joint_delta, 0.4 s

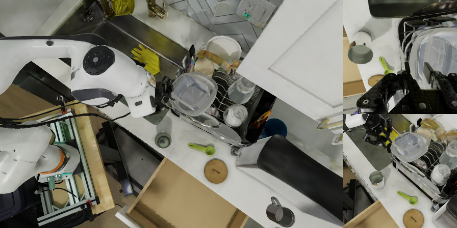R joints -47 -32 45 -135 21 135 41, 535 -2 462, 38 -14 -91, 77 60 23, 31. Camera 473 -203 1171, 8 22 -97, 94 -34 0

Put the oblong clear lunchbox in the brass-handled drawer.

R468491547528474505571501
